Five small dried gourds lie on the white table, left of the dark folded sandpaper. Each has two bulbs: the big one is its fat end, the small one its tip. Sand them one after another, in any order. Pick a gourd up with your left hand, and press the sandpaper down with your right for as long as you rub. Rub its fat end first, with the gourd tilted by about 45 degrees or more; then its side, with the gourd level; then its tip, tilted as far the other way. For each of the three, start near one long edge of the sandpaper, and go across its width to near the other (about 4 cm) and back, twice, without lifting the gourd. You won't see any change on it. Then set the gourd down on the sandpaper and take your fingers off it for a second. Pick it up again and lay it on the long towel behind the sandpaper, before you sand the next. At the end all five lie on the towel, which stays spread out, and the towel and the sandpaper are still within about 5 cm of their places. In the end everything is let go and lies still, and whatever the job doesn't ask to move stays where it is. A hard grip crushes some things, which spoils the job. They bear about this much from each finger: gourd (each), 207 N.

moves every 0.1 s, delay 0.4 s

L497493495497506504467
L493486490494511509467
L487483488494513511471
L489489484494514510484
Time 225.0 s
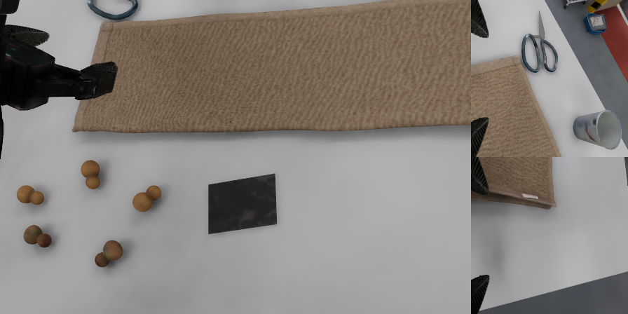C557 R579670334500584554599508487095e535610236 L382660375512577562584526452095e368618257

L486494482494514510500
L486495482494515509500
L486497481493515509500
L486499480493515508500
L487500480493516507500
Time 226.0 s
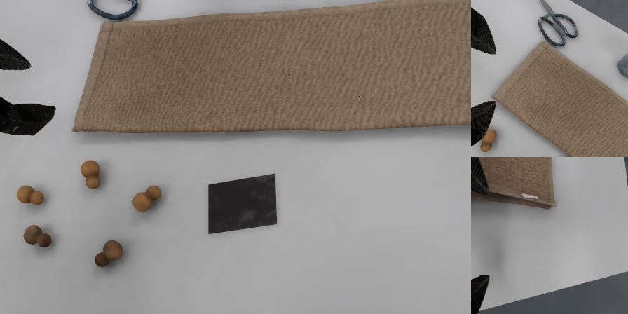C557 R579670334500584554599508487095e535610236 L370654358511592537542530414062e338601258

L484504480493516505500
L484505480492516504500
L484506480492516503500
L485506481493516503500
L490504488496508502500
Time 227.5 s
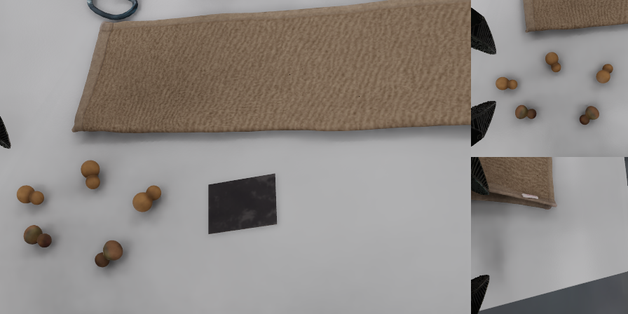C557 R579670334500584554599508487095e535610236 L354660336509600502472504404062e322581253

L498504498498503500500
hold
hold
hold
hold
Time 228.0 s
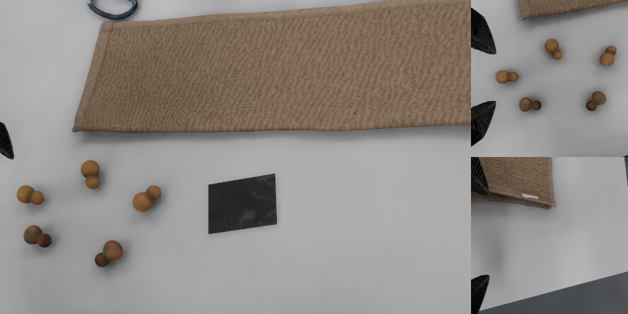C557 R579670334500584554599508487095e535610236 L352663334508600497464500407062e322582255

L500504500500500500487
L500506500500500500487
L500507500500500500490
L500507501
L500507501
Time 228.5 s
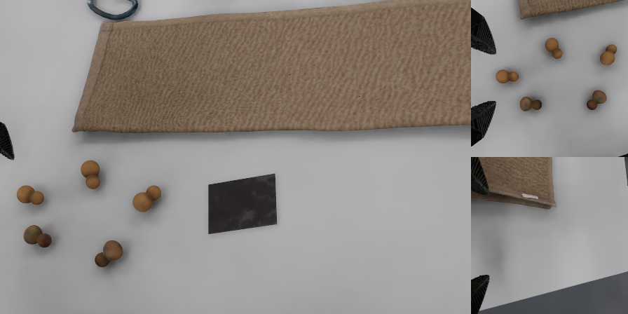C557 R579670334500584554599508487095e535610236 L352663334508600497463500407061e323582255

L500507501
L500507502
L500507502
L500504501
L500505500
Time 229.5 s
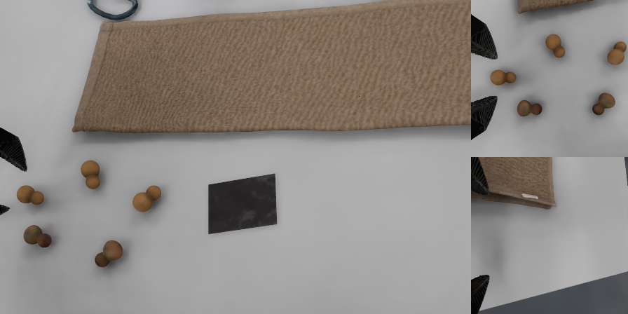C557 R579670334500584554599508487095e535610236 L352670334508600497463500407050e325585256

L501506501
L500505500
L500504500
L500505500
L500505500
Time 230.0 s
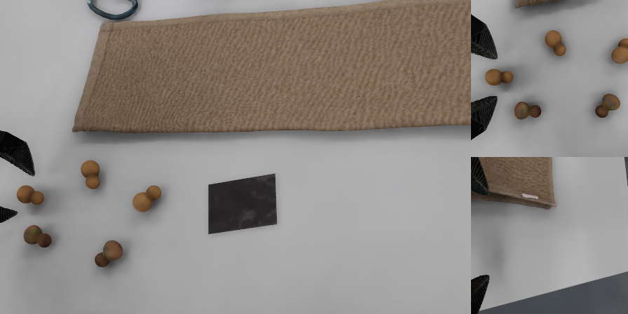C557 R579670334500584554599508487095e535610236 L352674334508600497463500407050e326587256

L500505501
L500505501
L501505500
L500504500
L500500500
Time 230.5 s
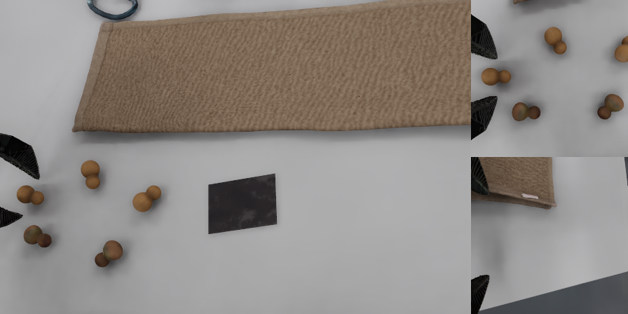C557 R579670334500584554599508487095e535610236 L352676334508600497463500407050e326588256

L500500500
hold
hold
R495490499499494501460 L500497499
R489479499499488502460 L500493499
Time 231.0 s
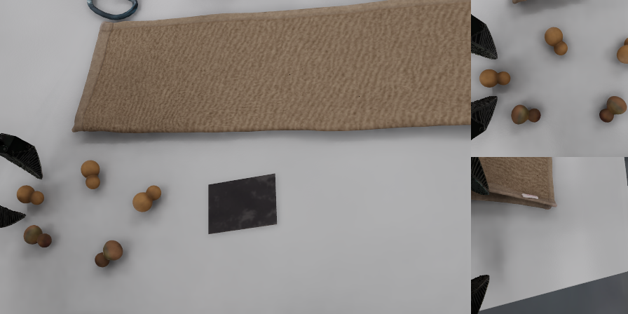C557 R579670334500584554599508487095e535610236 L352678335508600497463500407050e327588257

R483477498499489501460 L499492500
R474481497499490501460 L499493500
R469486496499490502460 L500494500
R469490495500491501469 L500496500500500500460
R466492495500491501481 L499498501500500500460
R465494495500491502492 L499499501500500500460
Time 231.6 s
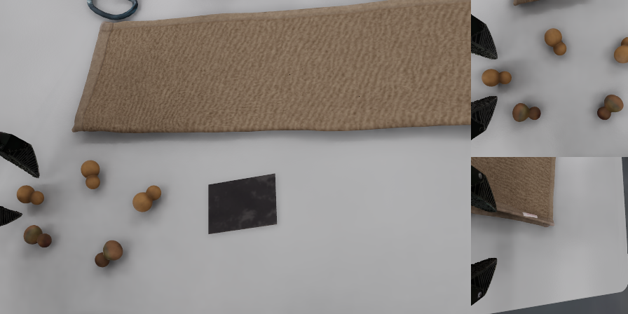C557 R572663334490585552599511501056e540608234 L352676335508600497463500407050e326588256

R466495495500491502500 L499499501500500500477
R465497494500490502500 L500499500500500500479
R465498495500490502500 L500499500500500500479
R466498495501491502500 L500499500500500500479
R464498495501491503500e491507495
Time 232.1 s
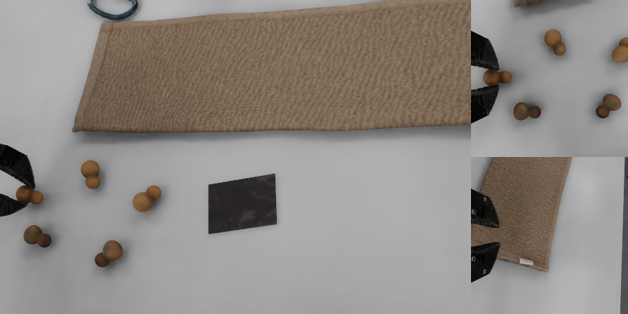C557 R555658333479584550598514517020e541608231 L352675334508600496463500407022e326587256

R464499495501491503500e491507496
R463500496502491502500 L503492499500498496490
R463500495502491503500 L506485499500497492490
R463501494501491503500 L505482500500497492490
R463501495502491503500 L514484497500497492490
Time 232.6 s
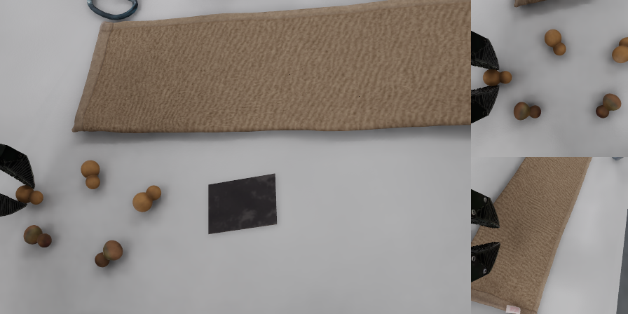C557 R537656331468582547593517533020e539610228 L352674334508600496463500407022e326587256

R462501495503490503500 L521486495500497491490
R463502494502491503500 L523488495500498491490
R464502495502492503500 L524490495499497491490
R462502495503491503500 L526492494499497491490
R463503495503491503500 L526494494500497491490
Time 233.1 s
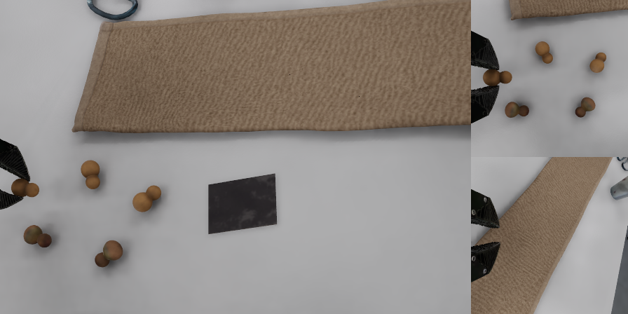C557 R519656330457579544585519549020e536613226 L358667333522598496468504405022e324585254

R464503495503492504500 L527496494499497491490
R464503495503492504500 L528498493498497491490
R464503494503492503500 L528498494499498491490
R464504495504492503500 L527499494499498491490
R463504495504492504500 L528499494499497491490
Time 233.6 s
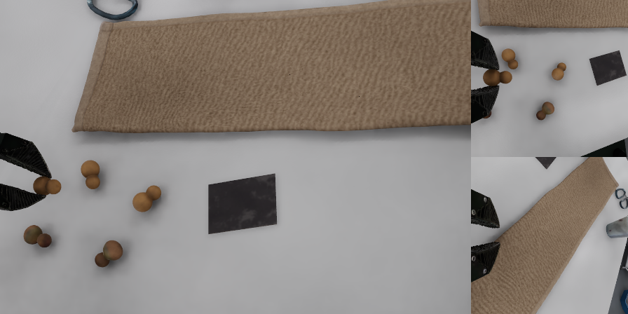C557 R501656328446574541575520562020e531615224 L370662330538593496474507404022e323585251

R464505494504492504500 L528500494499497491490
R465505495504493503500 L528501493498497491490
R464506494504493504500 L528502493498497491490
R464506494504493504500 L528501494498498491490
R465508494504493504500 L527502494498498491490
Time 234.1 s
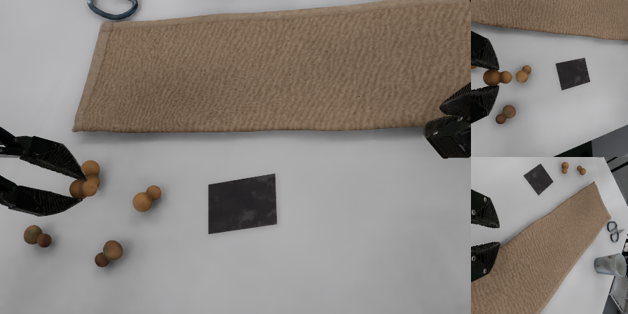C557 R482657327436567538564519574020e526618222 L384661327552585496480508402022e325590248

R464507495505493504500 L527503495498497491490
R465507494504493504500 L527504493498497491490
R464508494504493504500e498501501 L527505493498498491490
R465509495505494504500e499500502 L527506493498498490490
R468509495505493503500 L527506494498498491490
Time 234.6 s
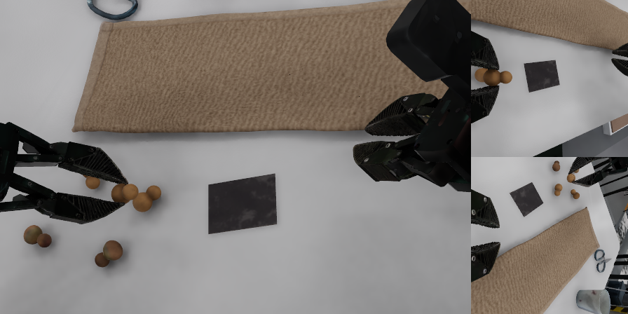C557 R464660326428560535553515584020e520620221 L399661323566575496485507401022e329596246

R469510495505494503500 L525508493497498492490
R471509497505495504500 L522507494498498492490
R476509497504496503500e500499506 L518507496498498493490
R482508498503497502500e504498507 L514506496498499495490
R488506498502497501500 L511504497499499496490
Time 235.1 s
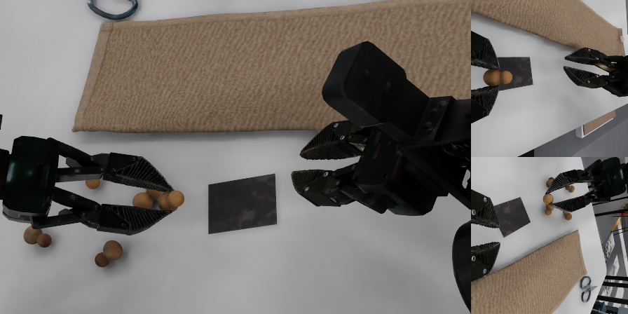C557 R447664324420552531541510591020e517621221 L412664320577564496490505401022e334603243

R491507499502497502500 L509505499499499496490
R492506500503497502500 L508507498499499495490
R494506499503498502500e505498506 L507507499499499496490
R494505499503498502500e507497506 L505506499499499497490
R497507499 L505504499499500496490
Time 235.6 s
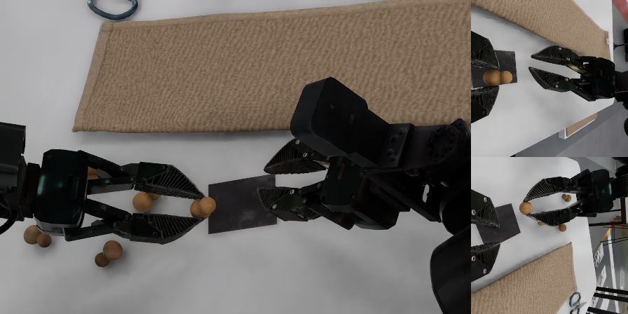C557 R437668323416546529535505594020e516621223 L420666318583555496493503400022e339607242

R497505500502498501500 L506504499499500496490
R496504501503498501500 L506505500499499497490
R497504500 L504504500
R497501500e505498505 L502502500
Re505498505
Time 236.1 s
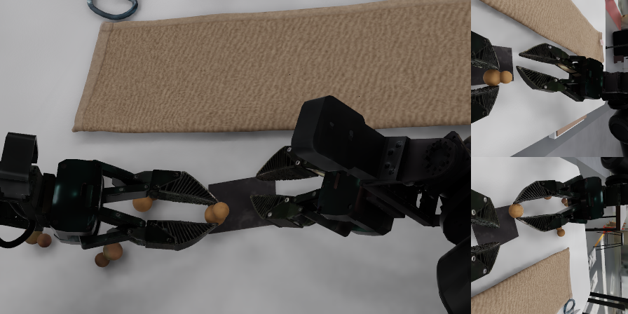C557 R434670322414542528531502595020e517621225 L423669317587549495494501400022e342610241

hold
hold
hold
hold
hold
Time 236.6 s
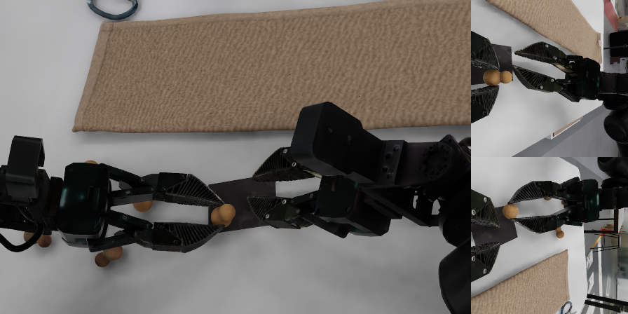C557 R432671323413541527530500595020e518620227 L424670316588548495495500400022e344611242

hold
R500506500500499501500 L501501501500500499490
R500511500 L501502501
R499512500 L501502500
R498507500 L500501501
R500506499 L500503500
R502506499500500499500e507497504 L500505500
R502506498e509497504 L500505500
R503508497498500498500 L500505500
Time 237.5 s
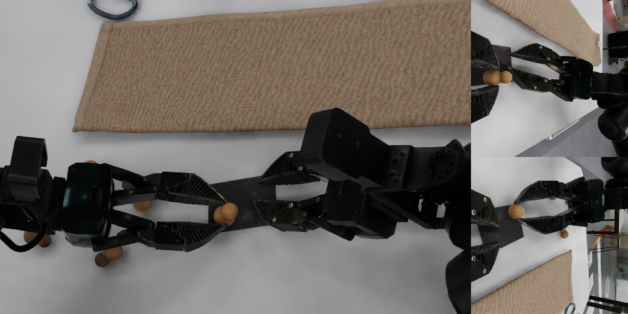C557 R433675323412540527529500596020e517620229 L424671317588547496495500400022e345611242

R504510497498500497500 L500506500
R505510497498500497500 L500505500
R505509497 L500504499
R504509497 L500504499
R504509497 L500503499
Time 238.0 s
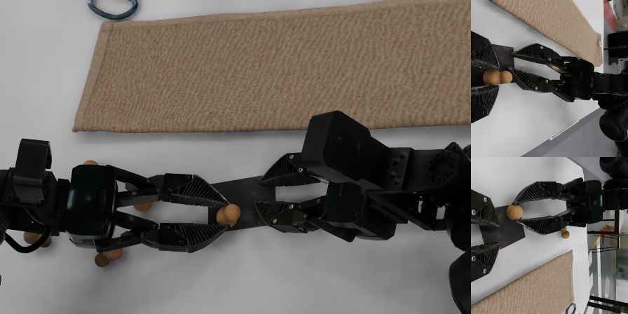C557 R432676323412540527529500596020e519619230 L424673317588547496495501400022e345612243

R505509497 L500503499
R505509497 L500503499
R504510497 L500503499
R504510497 L500503499
R505509497 L500503499
R505509497 L499502505500498500490
R504509497 L499501510501496500490
R504509497 L498501513501495500490
R505509497 L496501513501496501490
R505509497 L496501513502496501490
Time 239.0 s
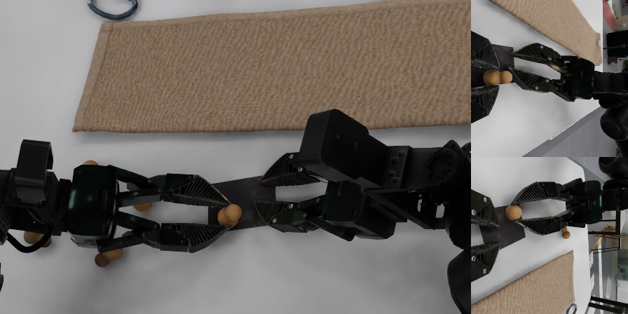C557 R432676323413541526529500596020e519619230 L425673317589546496495501400022e346612243

R504509497 L496501513502495501490
R504510497 L496502511501495500490
R505509497 L496502511501495500490
R505509497 L497501511502496501490
R504509497 L497502511502496501490
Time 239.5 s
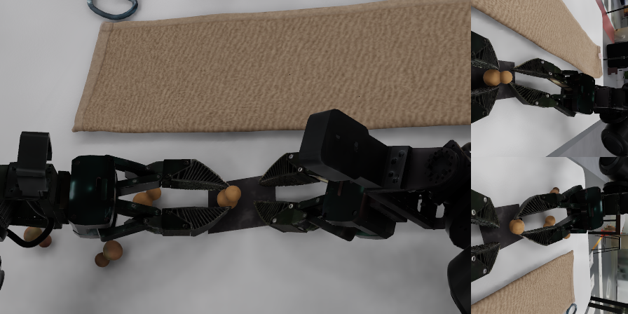C557 R432676323413541526529500596020e519619230 L424673323589546503502504400022e347613243

R504509497 L498503500499500500490
R504509497 L500503488497504500490
R505509497 L501503483497505500490
R505509497 L501503481497506500490
R504509497 L501503481497506500490
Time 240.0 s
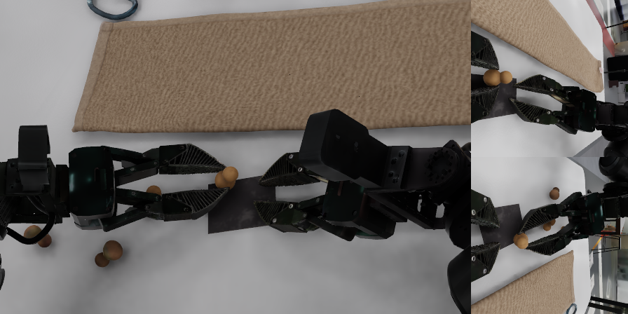C557 R432676323413541526529500596020e519619230 L424673328588546510508507401022e348613243

R504510497 L501503482497506500490
R504510497 L501502481497506500490
R504508497 L502501482497506500490
R504508497 L500501495499502500490
R504509497 L498501508501497500490
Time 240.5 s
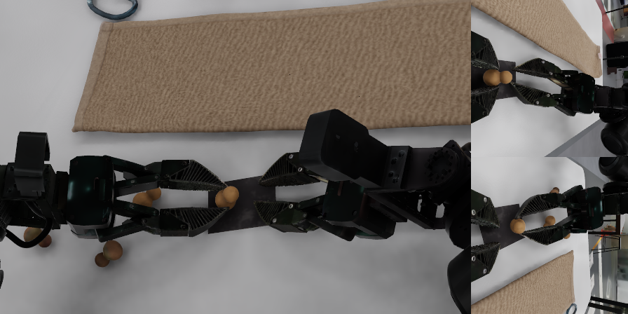C557 R432676323413541526529500596020e519619230 L424673322589546501499503400022e347613243

R504509497 L497502513502495501490
R504509497 L497502513502495501490
R504509497 L497502513502495501490
R504509497 L497502512501495501490
R504509497 L497502512501495501490
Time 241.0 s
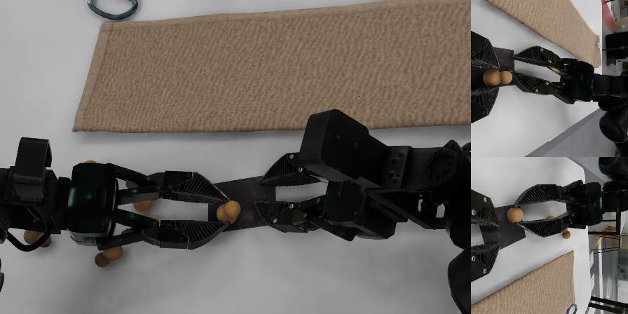C557 R432676323413541526529500596020e519619230 L424673319589546497496501400022e347613243

R504509497 L497502513502495501490
R504509497 L497502513502495501490
R504509497 L496502512502495500490
R504509497 L499501500500499500490
R504509497 L500503487497504500490
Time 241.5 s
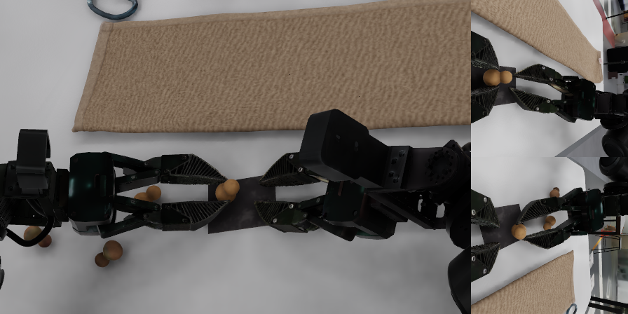C557 R432676323413541526529500596020e519619230 L424673325588546506504505400022e347613243

R504509497 L501503482496506500490
R504509497 L501503483497506500490
R504509497 L501503482497506500490
R504509497 L501503482497506500490
R504509497 L501502482497506500490
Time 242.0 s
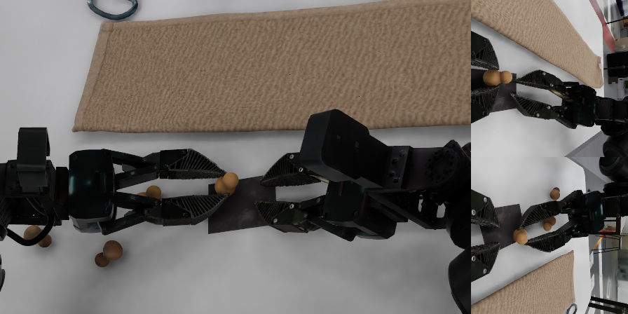C557 R433676323413541526529500596020e519619230 L424673326588546507506505400022e348613243

R504509497 L501502482497506500490
R504509497 L500498489501506507490
R504509497 L499495496505506514490
R503509497 L499492499507506515490
R503509497 L500493499507506515490
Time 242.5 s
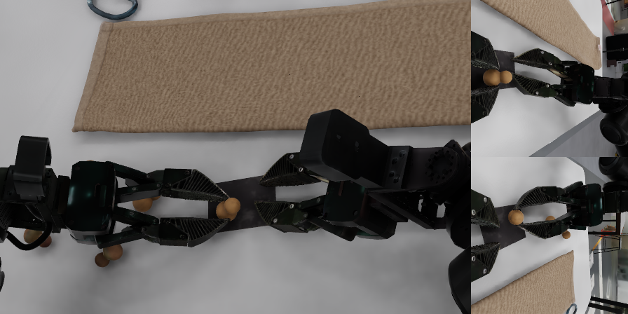C557 R433676323413541526529500596020e519619230 L424673318589546496495501400022e346612243

R503509497 L500497499506507515490
R503509497 L501498500506507515490
R503509497 L500499501505507516490
R503509497 L500498500505508515490
R503509497 L500497502505509515490
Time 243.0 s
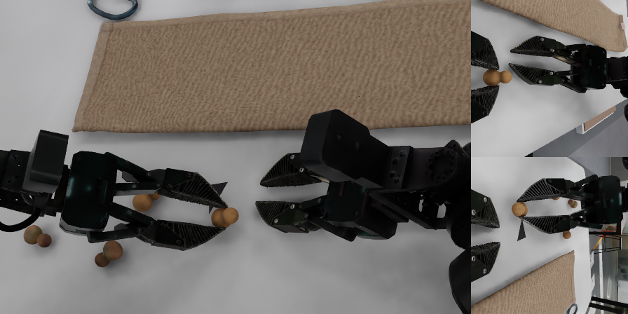C557 R433676323413541526529500596020e519619230 L424671316575566493484507402022e341609244

R503508497 L500499501504509515490
R503509497 L501499502504509515490
R503509497 L501501501504509515490
R503509497 L502502502503509515490
R503509497 L501504501502509515490
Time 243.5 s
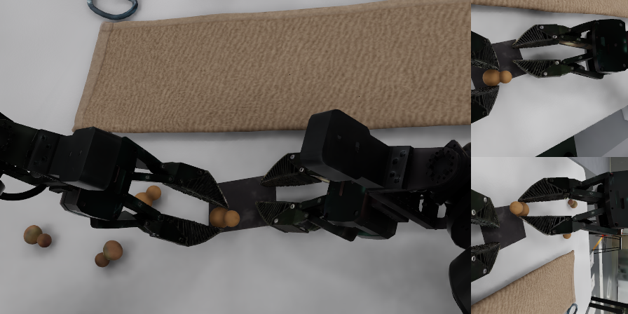C557 R433676323413541526529500596020e519619230 L423671316552585491468510406022e341606251

R503509497 L501505502502509514490
R503509497 L500507501502509515490
R503509497 L501504501501505509490
R503509497 L502501501e501496508
R503509497 L498501501e497496504
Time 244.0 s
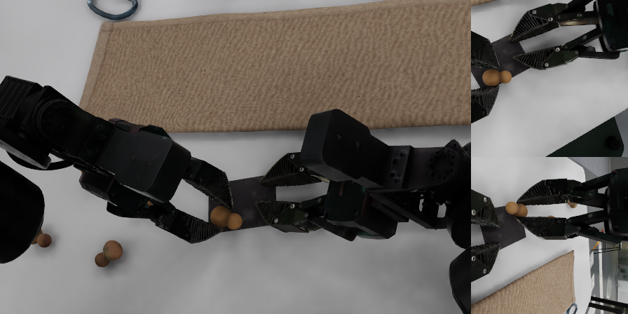C557 R433676323413541526529500596020e519619230 L423673317524597491451504413022e347606261

R503509497 L498501501
R503508497
R503509497
R503509497
R503509497
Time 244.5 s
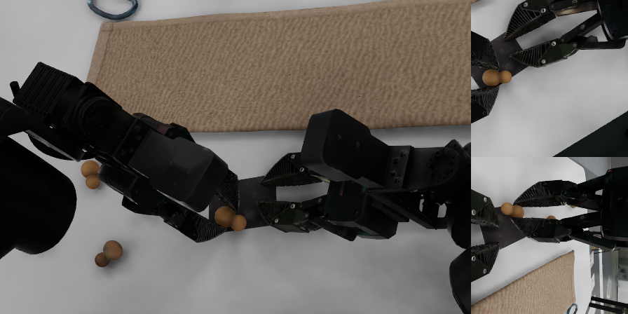C557 R433676323413541526529500596020e519619230 L423674317514599491445500416022e350605267

R503509497 L499500506
R503509497 L498498511
R503509497 L497498515
R503509497 L497498514
R503509497 L499500512e499491511
R503509497 L499502512e498491512
R503509497 L496503512
R503509497 L497504510
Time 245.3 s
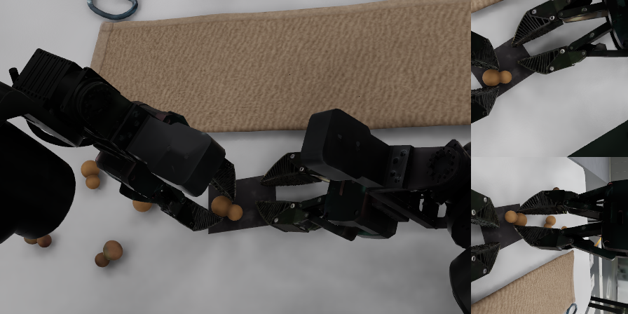C557 R433676323413541526529500596020e519619230 L422674321513599491445499416022e351604269

R503509497 L496502513
R503509497 L495499517
R503509497 L496497508503498500490
R503509496 L498497491e490495498
R503509496 L503501481e491496497
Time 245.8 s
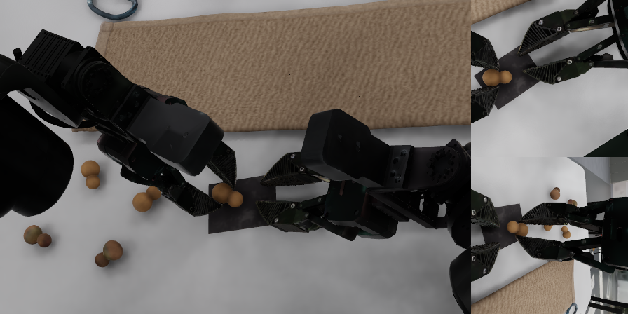C557 R433676323413541526529500596020e519619230 L422674324514598488444498417022e352602272

R502509497 L503502482
R502509497 L503502484
R503509497 L502504484
R503508496 L503502484
R503509496 L503502483
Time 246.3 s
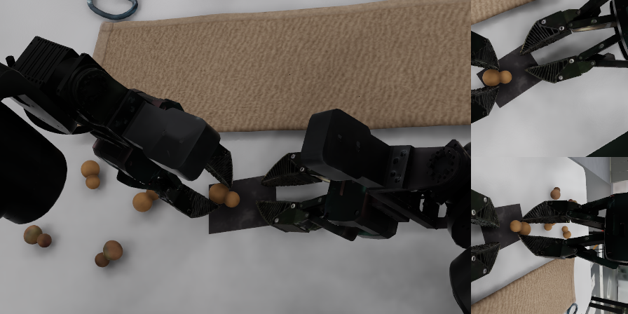C557 R433676323413541526529500596020e519619230 L422674323514599491446500416022e349600272

R503509496 L501503495
R503509496 L498503508e502495509
R503509496 L497502513e502493511
R503509496 L496500517
R503509496 L495497521
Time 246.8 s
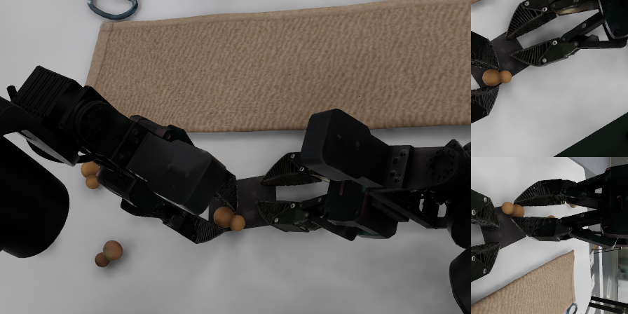C557 R433676323413541526529500596020e519619230 L423674317514599492446501416022e348601270

R503509496 L494495522
R503509496 L496497516
R503509496 L499501513
R503509496 L499502512
R502509496 L500501512
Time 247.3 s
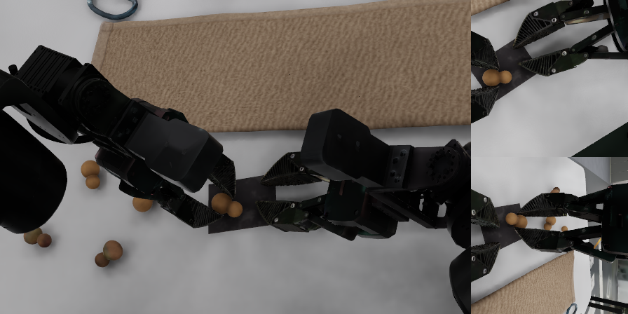C557 R433676323413541526529500596020e519619230 L422674322514599491445500416022e349599273

R502509497 L502502500
R503509497 L504504487
R503509496 L504505481
R503509496 L502504482e494498496
R503509496 L501504485e496497499
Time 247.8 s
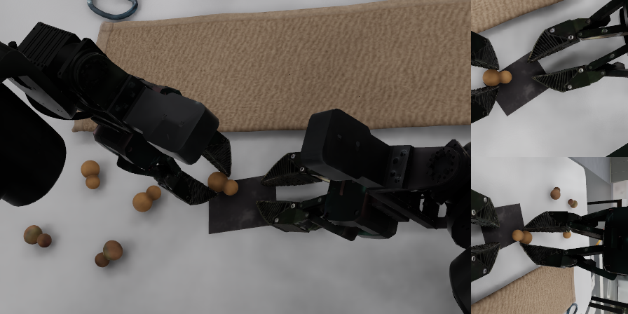C557 R433676323413541526529500596020e519619230 L421674328514599491446500416022e350598275

R503509496 L501503483497502501490
R503509496 L502502482497501501490
R503509496 L502502484
R503509496 L500502489
R503509496 L500502490
